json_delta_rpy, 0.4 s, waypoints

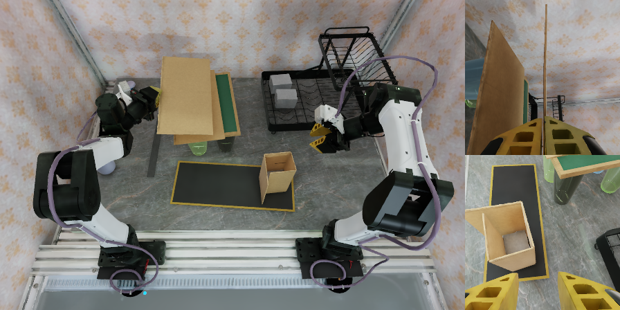R 261 -244 244, 14 73 -67, 98 -17 2, 33. L 463 225 234, 83 -55 -7, -2 -15 99, 2. Camera -131 -2 854, 49 -1 -87, -2 -100 0

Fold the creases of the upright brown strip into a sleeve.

{"right": {"position": {"x": 3.5, "y": 14.0, "z": 13.7}, "rotation": {"roll": 4.6, "pitch": -1.3, "yaw": -1.1}, "grip": 0.40}, "left": {"position": {"x": -11.9, "y": -14.0, "z": 35.7}, "rotation": {"roll": 20.2, "pitch": 3.6, "yaw": -11.1}, "grip": 0.00}}
